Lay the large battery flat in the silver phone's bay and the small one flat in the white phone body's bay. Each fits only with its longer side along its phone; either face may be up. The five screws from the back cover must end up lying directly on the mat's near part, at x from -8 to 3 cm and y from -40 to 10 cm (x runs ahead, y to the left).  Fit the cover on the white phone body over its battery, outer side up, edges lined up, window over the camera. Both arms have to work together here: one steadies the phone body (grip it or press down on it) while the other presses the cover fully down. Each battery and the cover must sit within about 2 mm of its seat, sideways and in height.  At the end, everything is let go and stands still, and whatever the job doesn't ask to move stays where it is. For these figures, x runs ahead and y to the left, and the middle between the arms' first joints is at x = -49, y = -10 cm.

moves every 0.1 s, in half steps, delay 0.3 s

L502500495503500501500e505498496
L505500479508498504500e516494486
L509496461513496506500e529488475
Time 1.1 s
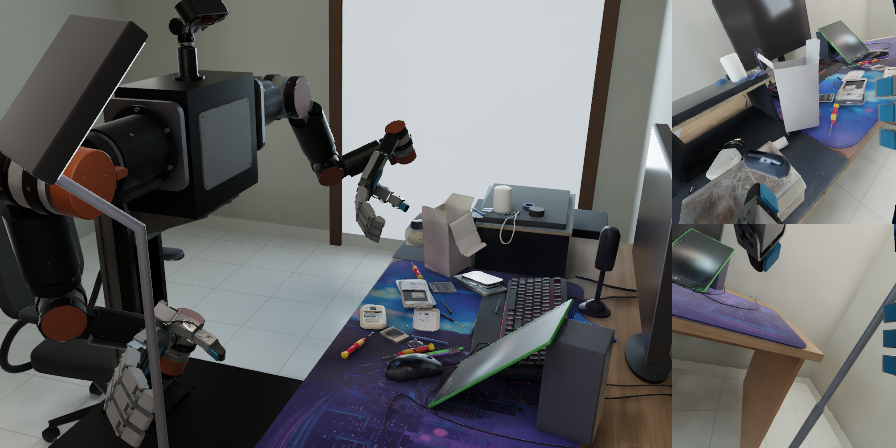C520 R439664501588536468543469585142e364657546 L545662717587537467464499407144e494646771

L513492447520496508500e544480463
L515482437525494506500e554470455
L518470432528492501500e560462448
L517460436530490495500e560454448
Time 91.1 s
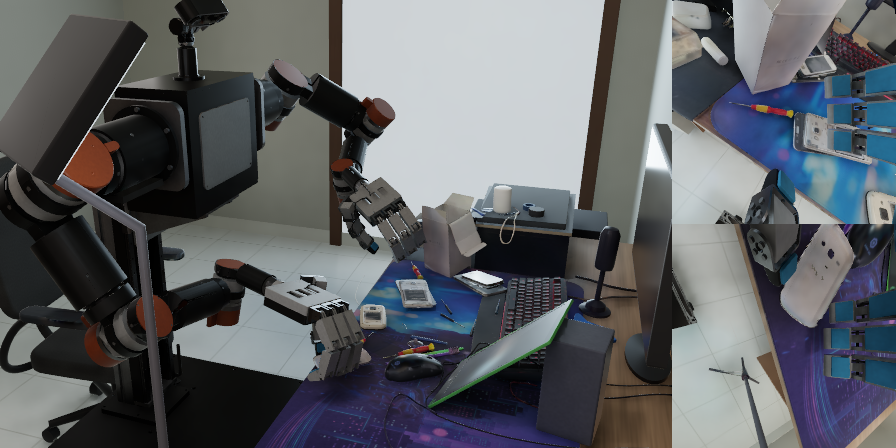C520 R494680540497599489472510596049e410650524 L531667654537590524576486436057e519615765

R493512481500510500500
R496510482500508500500
R496508482500508500500
R495508485500506500500
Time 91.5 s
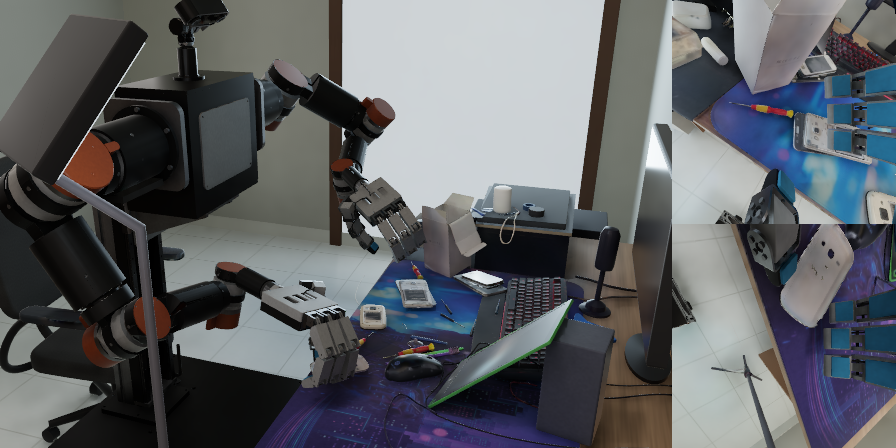C520 R493681536496599489478510597049e410650523 L531667654537590524576486436057e519615765

R496508489500504500500
R495506487500506500500
R497504491
R499506496e507496495
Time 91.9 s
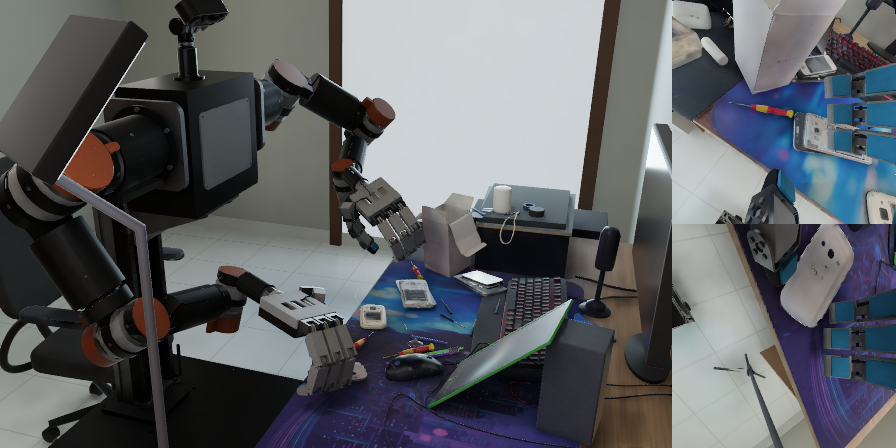C520 R492683533496599489482510598049e409650524 L531667654537590524576486436057e519615765

R499508498e507496495
R501506497
R500506500
R500502500500502500522
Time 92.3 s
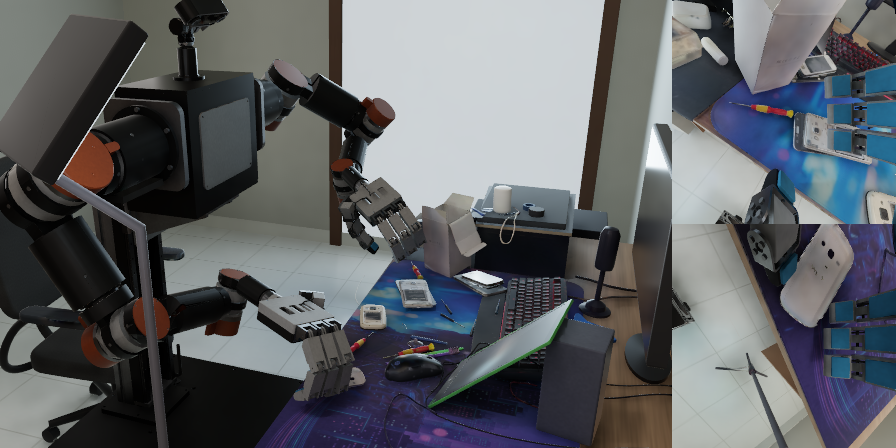C520 R491685532495599489484510598049e409650523 L531667654537590524576486436057e519615765

R500500500500502500522
R500484500500500500508
R500466500
R502478499
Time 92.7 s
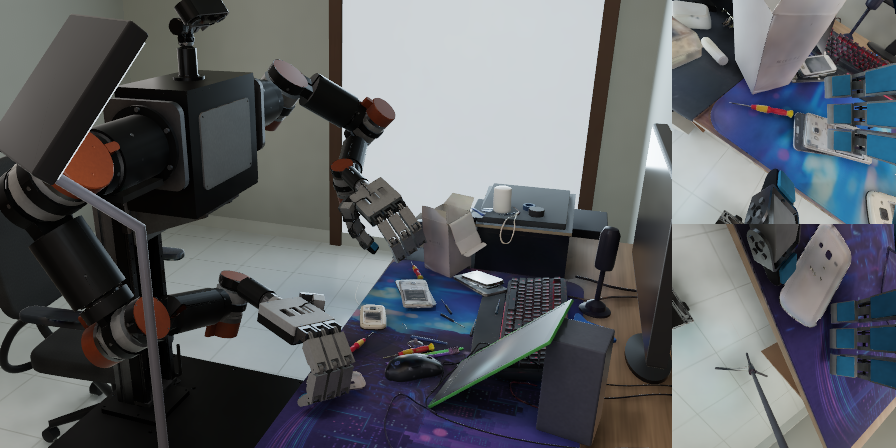C520 R491685532495599489485510598066e410650523 L531667654537590524576486436057e519615765

R502496499
hold
hold
R502500499e499500498
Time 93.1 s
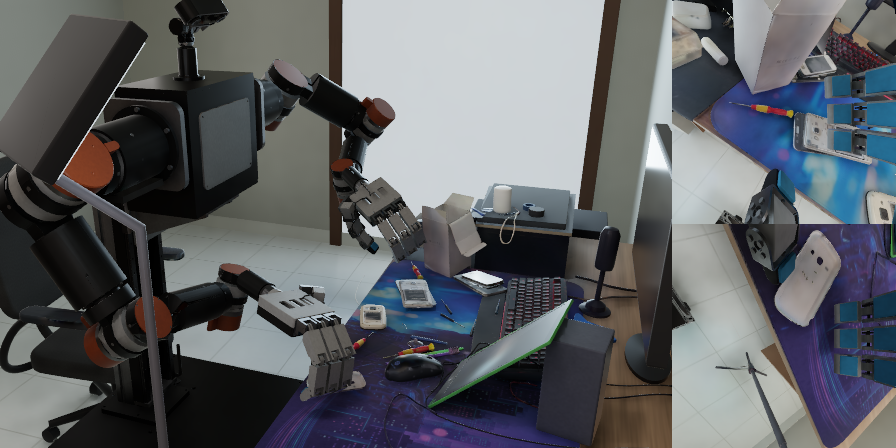C520 R491681532495599489485510598067e410650523 L531667654537590524576486436057e519615765

R506500500502498499500e499500496
R513500502504494499500e498500494
R520500503504492499500e496500495
R525498504504492501500e497502497
R529498502504490501500e496502495
R534498505506488498500e494502494
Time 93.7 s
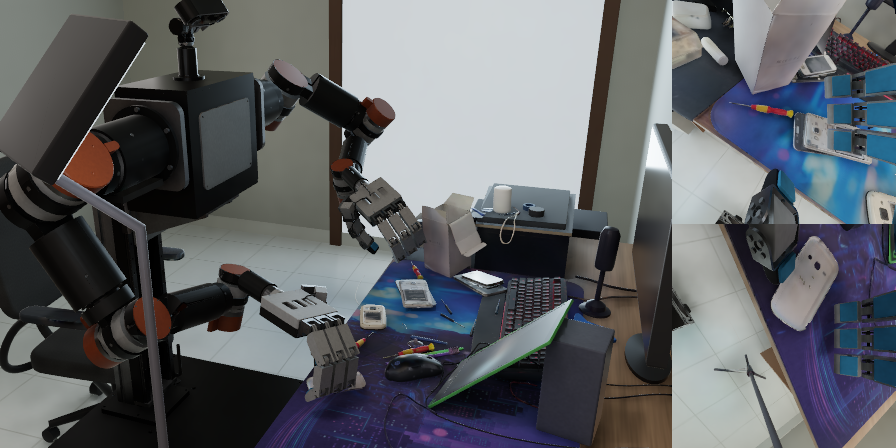C520 R494681533496600491481508598067e410650522 L531667654537590524576486436057e519615765

R536498504506486498500e493502492
R538496505506484498500e492502490
R540494505506482498500e490502489
R541492502505482496500e488504490
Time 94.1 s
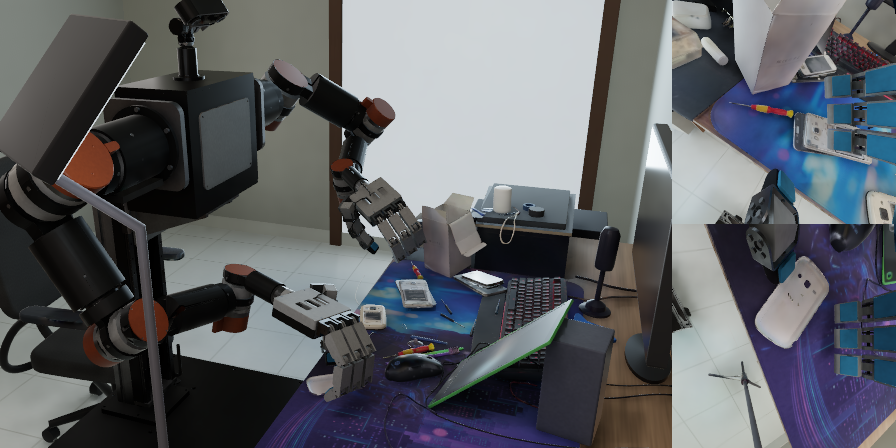C520 R502681534498600495471504596067e409650520 L531667654537590524576486436057e519615765

R540490500505482496500e488504490
R538488499505480496500e487504488
R538486499505478496500e486504486
R533488497503478497500e486504486
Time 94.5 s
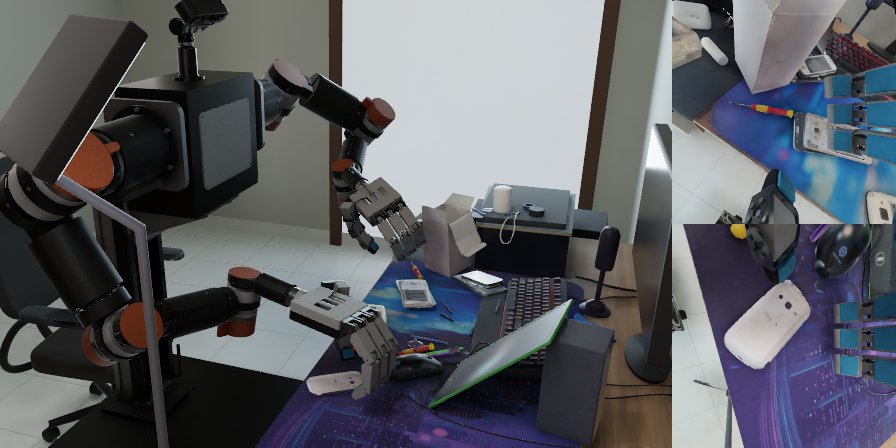C520 R511679535501600499457501590067e406651518 L531667654537590524576486436057e519615765

R528488496501476496500e484504486
R525488493501476496500e483504489
R521488492501476497500e485504488
R516488492499476498500e485504488
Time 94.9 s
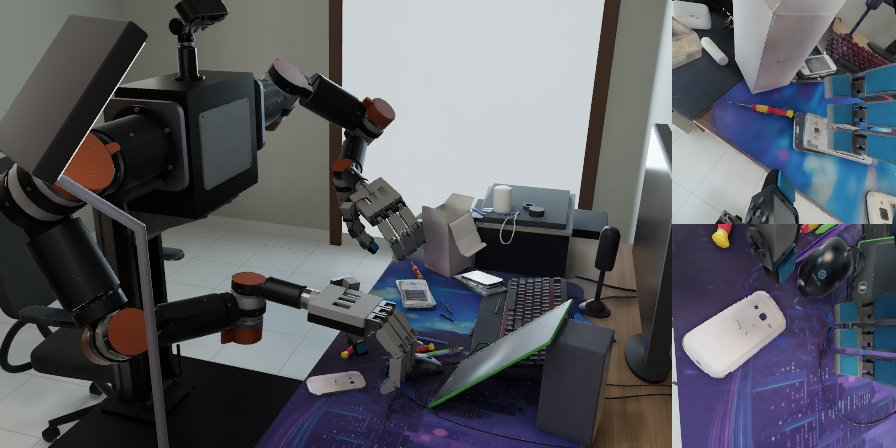C520 R519676536504600501441501581068e403651515 L531667654537590524576486436057e519615765

R511490490499476496500e483504489
R504494488497478497500e483504489
R497496486496476499500e483504489
R491498486497476499500e481504490
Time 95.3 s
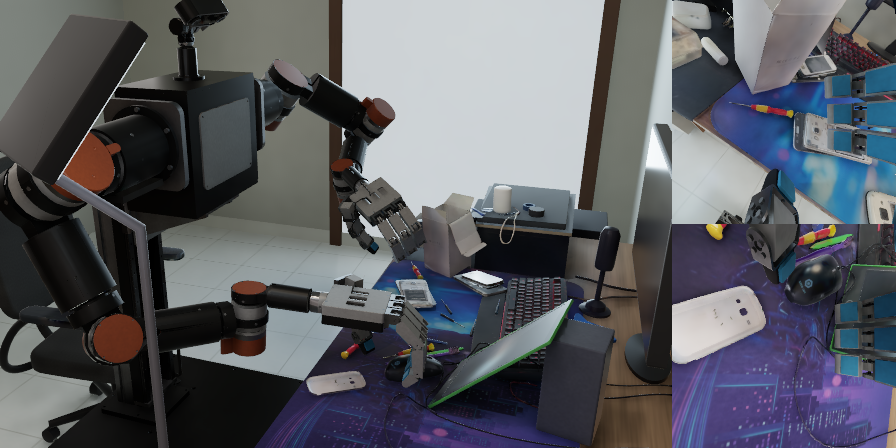C520 R523673535507600502426503568068e400652513 L531667654537590524576486436057e519615765

R486502484497478499500e481504490
R483504483494478502500e484504491
R477506485494478502500e485504493
R472508489498476501500e482504492
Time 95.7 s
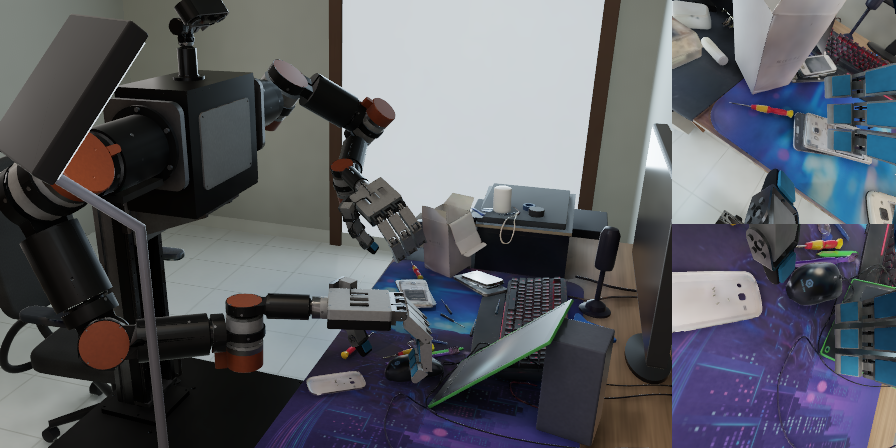C520 R521672532507600500415506552068e396653510 L531667654537590524576486436057e519615765

R467512484496478501500e483504493
R464512483494480502500e483504495
R464512483497482503500e485502495
R463514486497482503500e487502494
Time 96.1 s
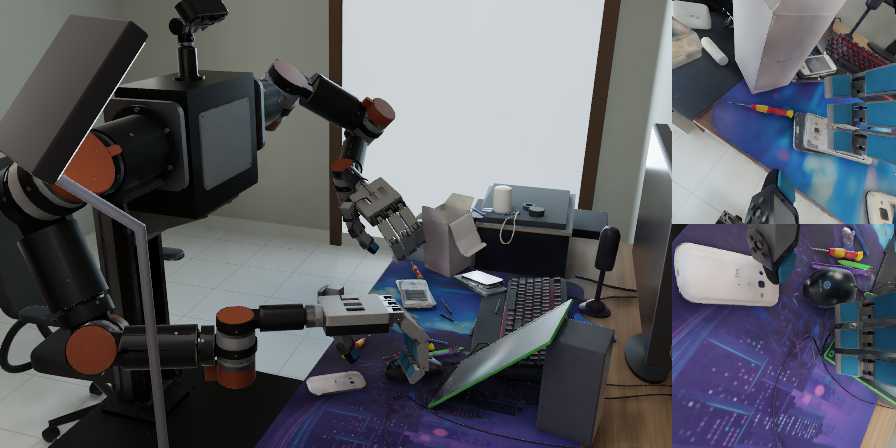C520 R515674530506600497407507536068e392654509 L531667654537590524576486436057e519615765

R463514486497484503500e488502496
R462514488498484505500e488502496
R464514490497486503500e488502496
R468512488497488503500e489502498
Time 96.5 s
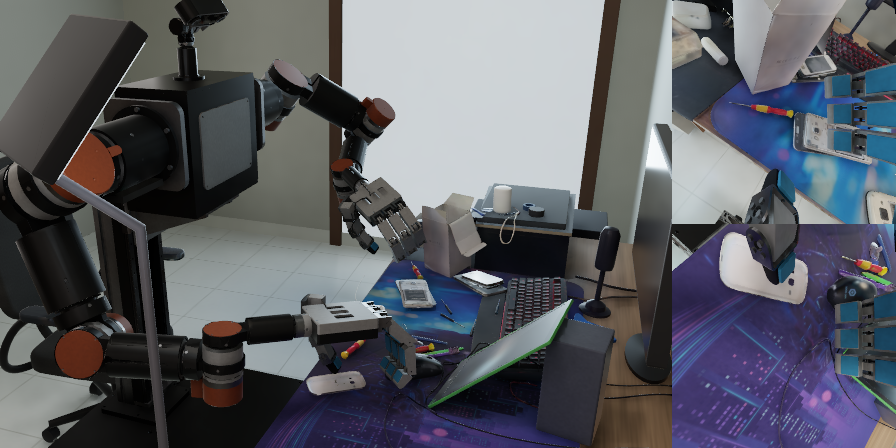C520 R506677527505600495402506522068e389655508 L531667654537590524576486436057e519615765

R469512492499490504500e491502499
R476508492499492503500e491502499
R479508495499494503500e493500498
R486506497500496500500e495500498
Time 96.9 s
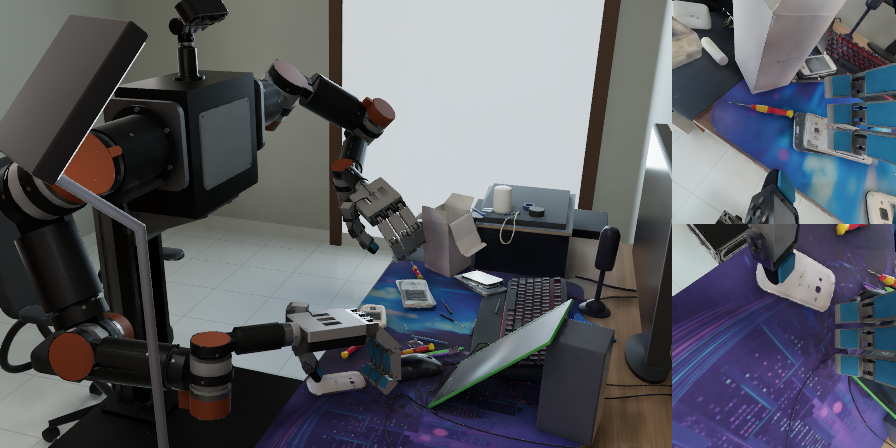C520 R499679525502600494401503512068e387655507 L531667654537590524576486436057e519615765

R492504496e497500499
R496502499e500500500
hold
hold
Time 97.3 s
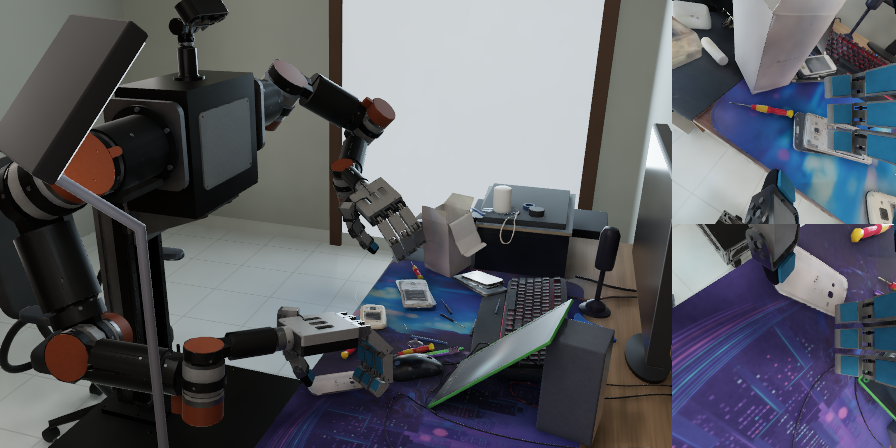C520 R496680524502600493400503508068e386655507 L531667654537590524576486436057e519615765

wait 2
R500502500501498502525
R500504500501498502525
R500504500500500500510
R498504501
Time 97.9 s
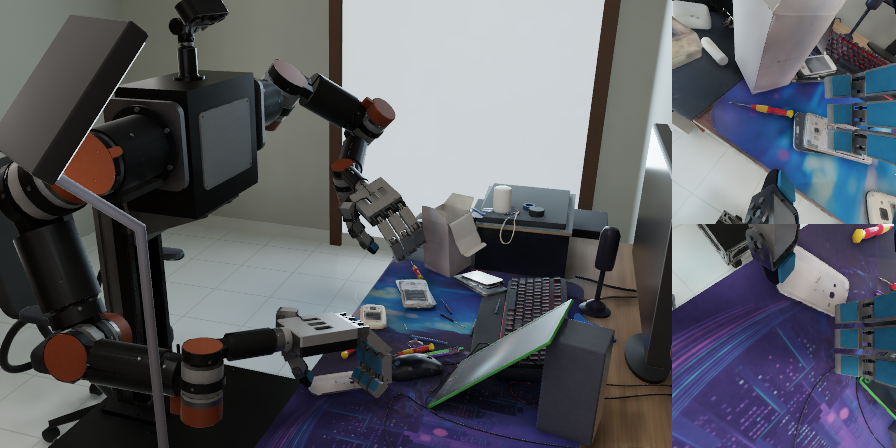C520 R496681524501600494400502508081e385655507 L531667654537590524576486436057e519615765

R498504501
R501504502500500500521
R501504502500500500521
R498506501501500502510
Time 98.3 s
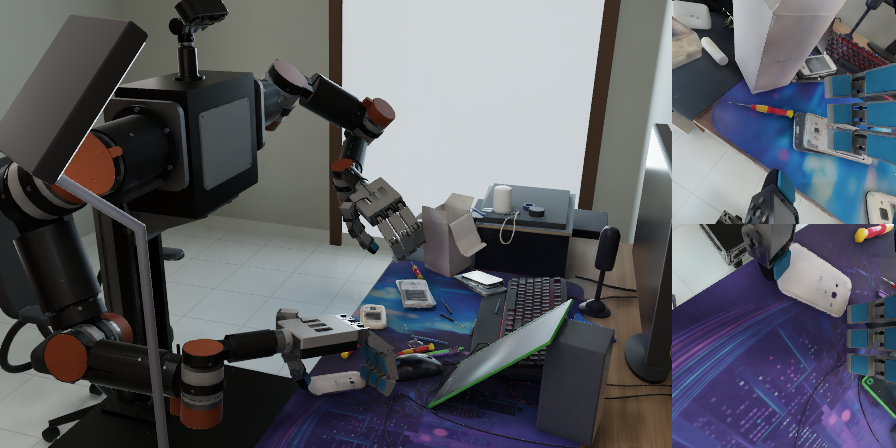C520 R496681524502600494400502508091e385655507 L531667654537590524576486436057e519615765

R498506501
R500506500
R500506500
R499504503
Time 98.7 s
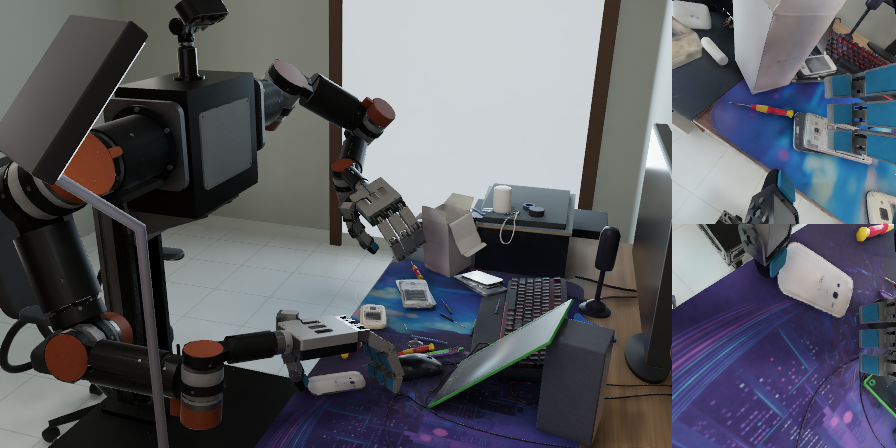C520 R495682524501600494400502508112e385655507 L531667654537590524576486436057e519615765

R499504503
R500506500
R500506500
R500504500
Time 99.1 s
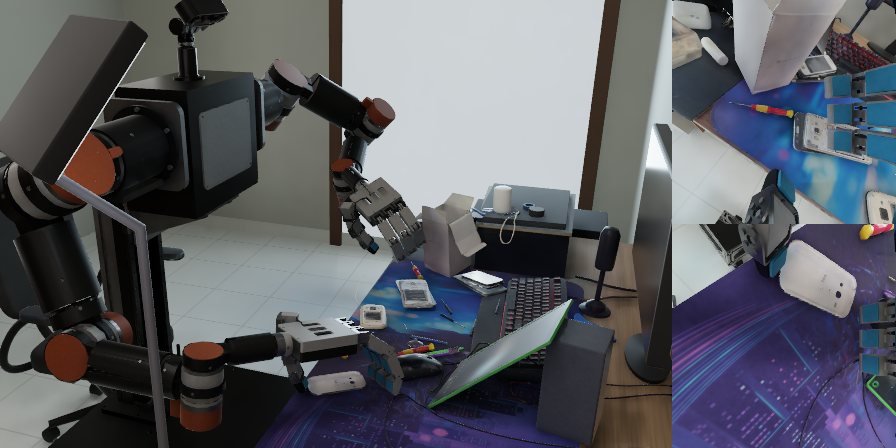C520 R495683524501600494400502508112e385656508 L531667654537590524576486436057e519615765

R500504500
R499504503
R499504503500500500494
R500506500500500500494
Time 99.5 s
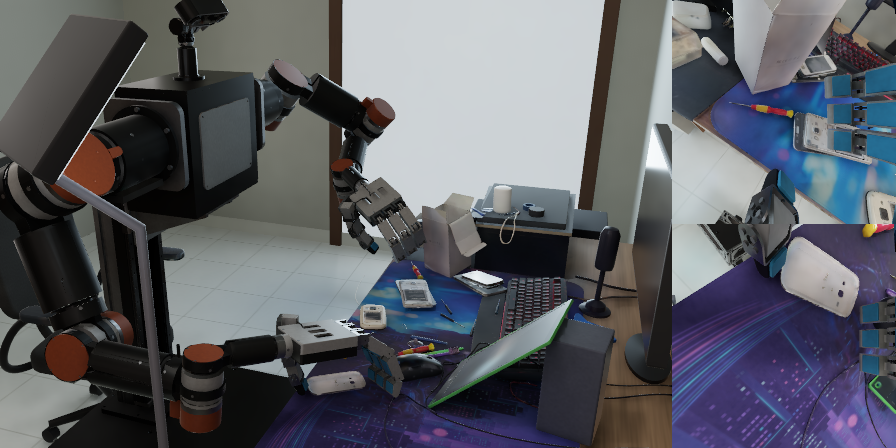C520 R495684524501600494400502508112e385656508 L531667654537590524576486436057e519615765

hold
hold
R500502500
R500504500
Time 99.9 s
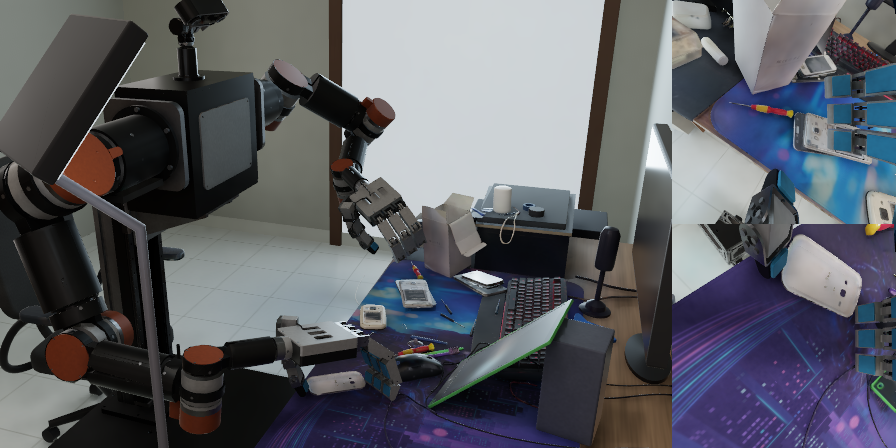C520 R495685524501600493400502508105e385656509 L531667654537590524576486436057e519615765

R500504500
R500500500
hold
hold
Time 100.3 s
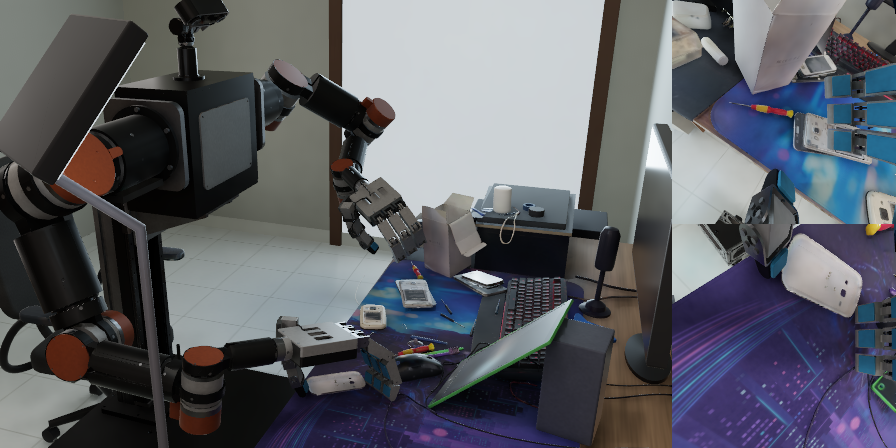C520 R495686524501600494400502508105e385656509 L531667654537590524576486436057e519615765

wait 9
R500500500499500498500
hold
R498502501
hold
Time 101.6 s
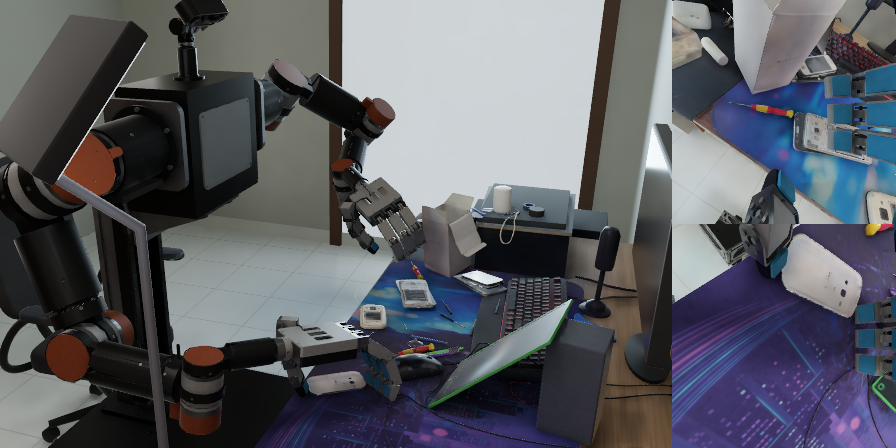C520 R495685524502600493400502508105e385656509 L531667654537590524576486436057e519615765

hold
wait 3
R500502500500500500489
R500500500500500500489
hold
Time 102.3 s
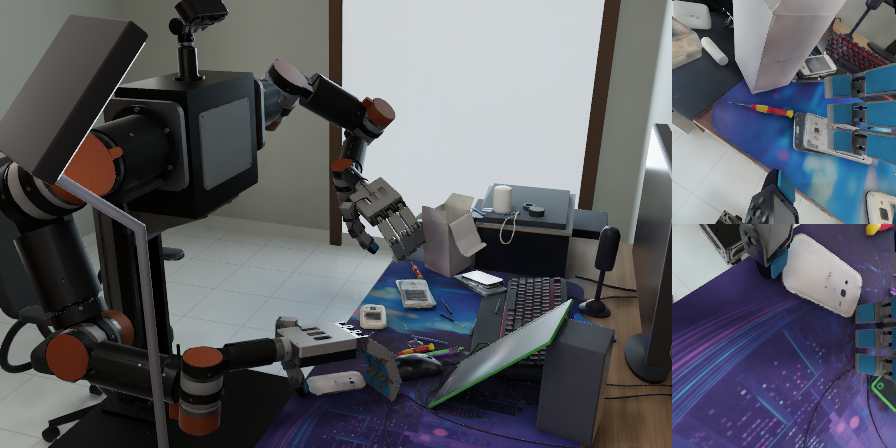C520 R495686524502600494400503508105e385656509 L531667654537590524576486436057e519615765

hold
hold
hold
R500500500
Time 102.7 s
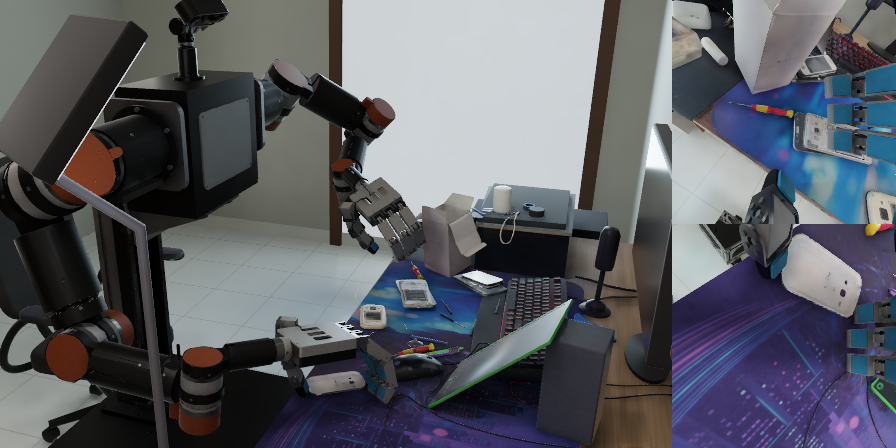C520 R495685524502600494400503508096e385656509 L531667654537590524576486436057e519615765

R500498500
R500494500
R500492500
R500484500500500500496
R500478500
R501486497
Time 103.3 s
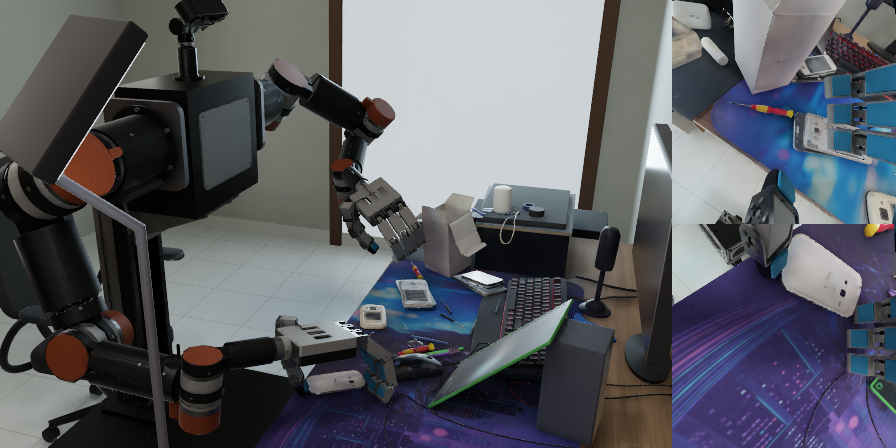C520 R495685525502600494400502508096e385656509 L531667654537590524576486436057e519615765

R501496497
hold
hold
R503496508488492496500
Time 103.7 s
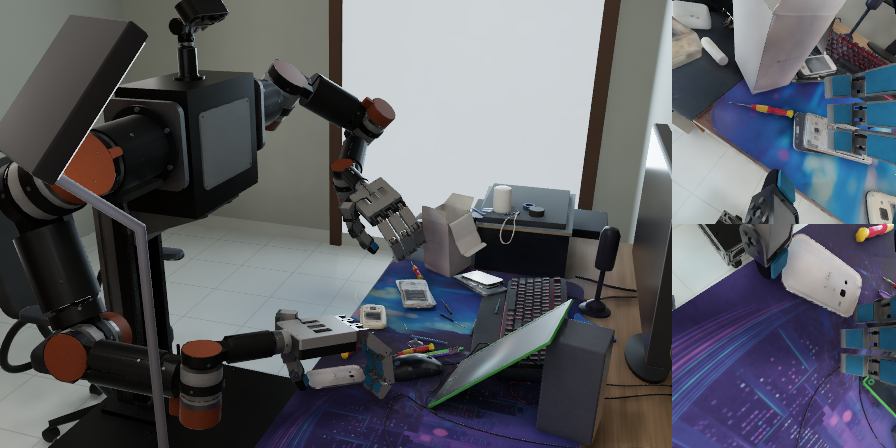C520 R495682524502600494400503508090e385655507 L531667654537590524576486436057e519615765

R507490514475486490500
R510488516475486490500
R509490518475486490500
R508490516473484491500
R508490516473484491500
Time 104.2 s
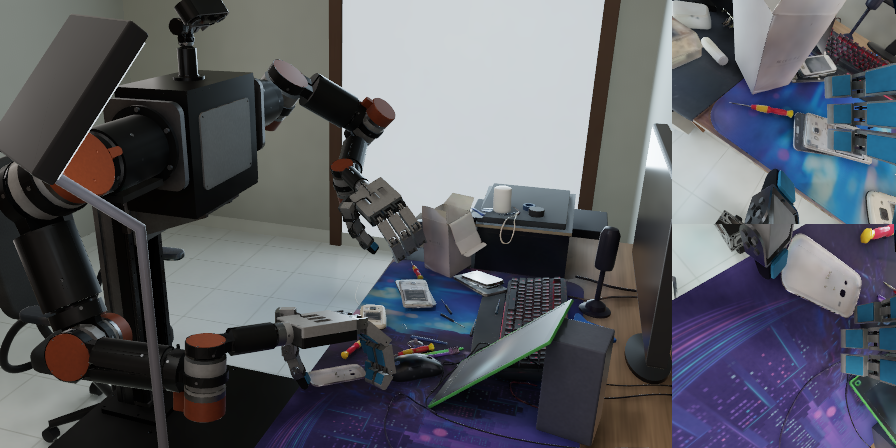C520 R497680527508598480400508499090e386655506 L531667654537590524576486436057e519615765

R510488516474488486500
R510490516474490486500
R510494516474492486500
R509492514473492484500
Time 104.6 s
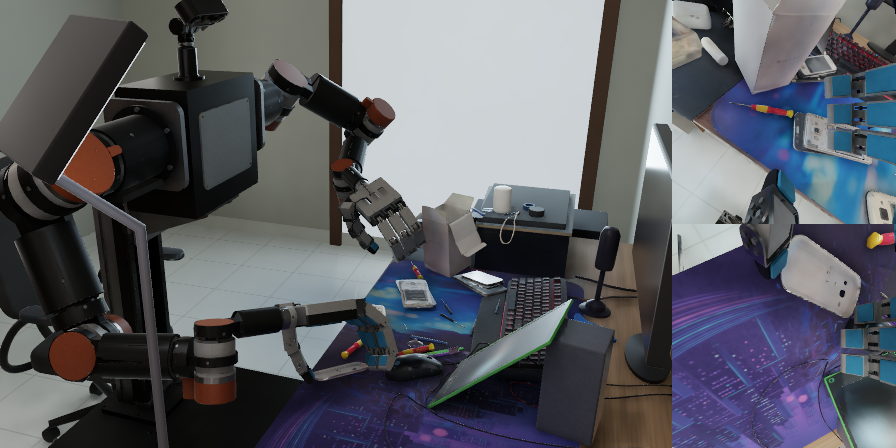C520 R499678530520590461402516486090e388654506 L531667654537590524576486436057e519615765

R508492516474492486500
R510492516474492486500
R509492514475492484500
R509494514475492484500
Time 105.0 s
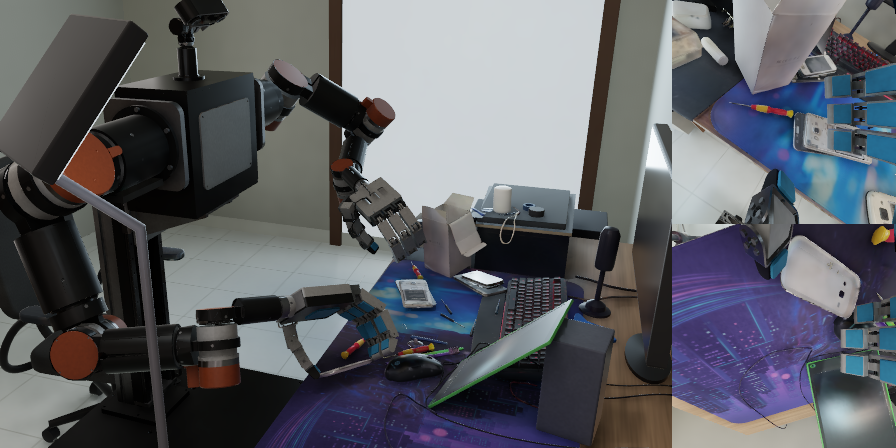C520 R501676533533577445406523476090e388654507 L531667654537590524576486436057e519615765

R504498511487496492500
R503496509487496494500
R508494510479494489500
R505496509484496491500
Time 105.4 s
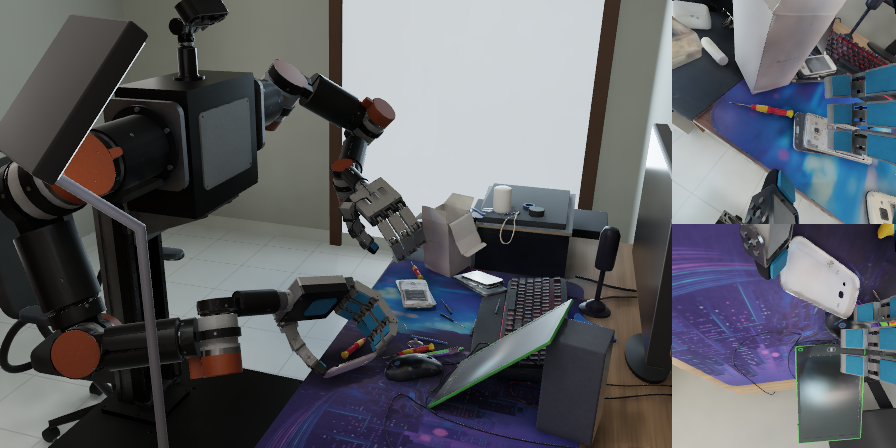C520 R503675535543563435410527467090e387655508 L531667654537590524576486436057e519615765

R502498510487496492500
R504498511483496489500
R502498512483498489500
R500498511486498490500
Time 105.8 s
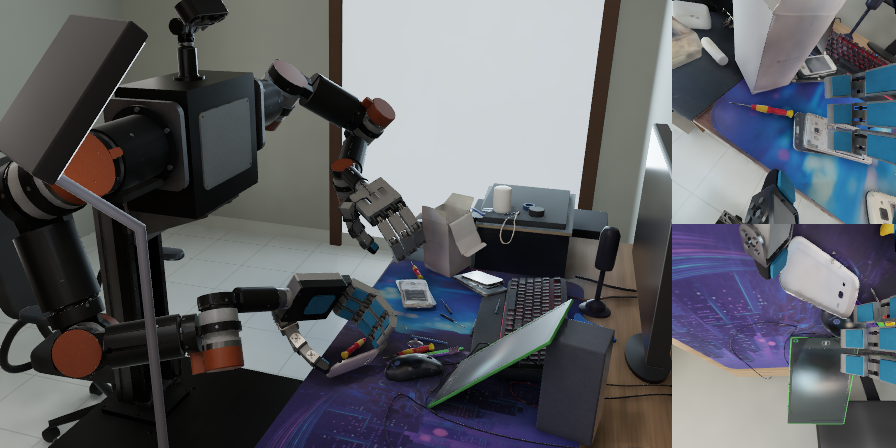C520 R504674537550550429413529460090e387655509 L531667654537590524576486436057e519615765

R502500510486498490500
R502500510488500490500
R499500509491498493500
R499502509490498495500
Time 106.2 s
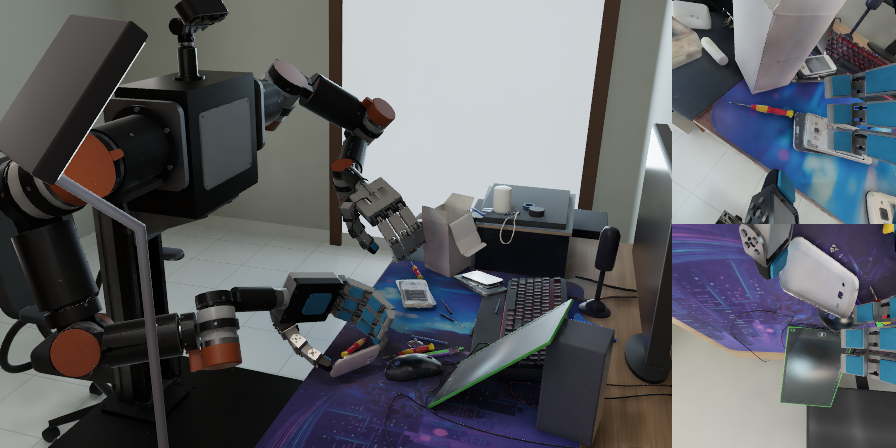C520 R505673539555536424417531454090e385656511 L531667654537590524576486436057e519615765

R500500506489500493500
R500500506491500493500
R500502506494500496500
R500500506494498496500
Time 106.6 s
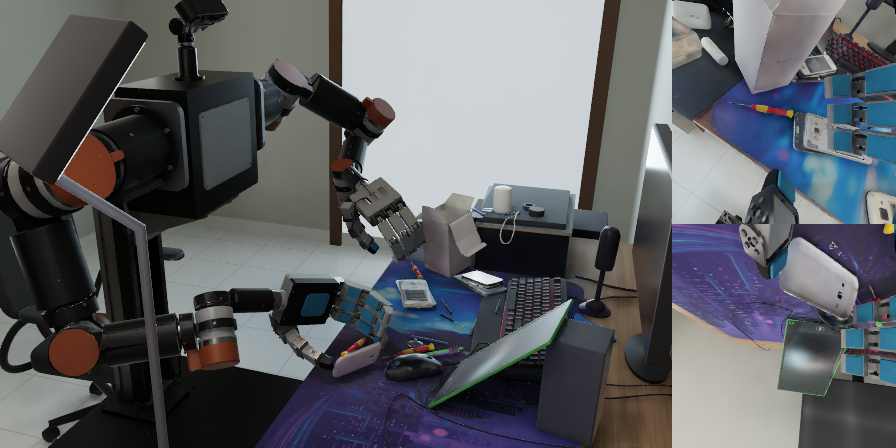C520 R505673541557526422419532451090e383656513 L531667654537590524576486436057e519615765

R501498504492498495500
R499502503
R499502504497500497500
R502500506494500494500
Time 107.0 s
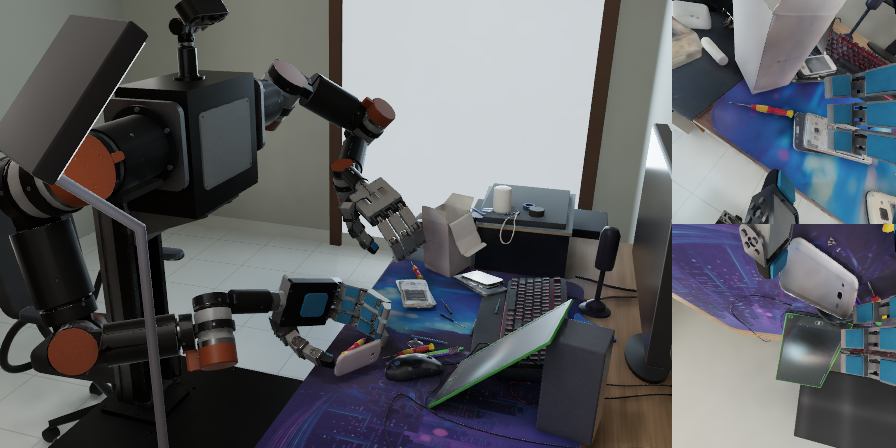C520 R505673542559519421421532449090e382657514 L531667654537590524576486436057e519615765

R500500506492500495500
R499500504492498496500
R499500504494498496500
R499502504494500494500
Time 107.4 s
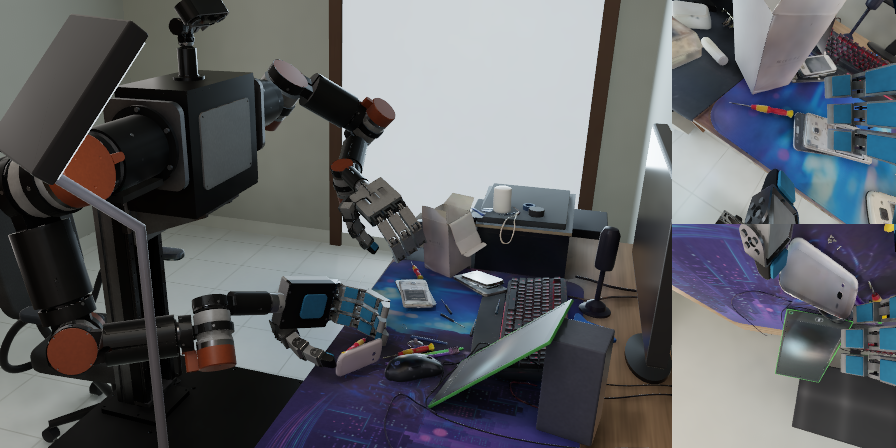C520 R505673543559513420422533447090e381657514 L531667654537590524576486436057e519615765

R500502506492500495500
hold
hold
hold
